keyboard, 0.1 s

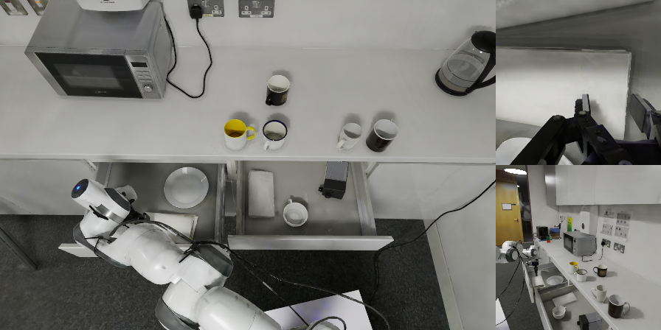R -404 1218 356, 31 95 -5, -94 31 12, 46. Camera 1073, 0 89 45, 100 0 0

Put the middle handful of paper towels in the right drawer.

> f3 x1
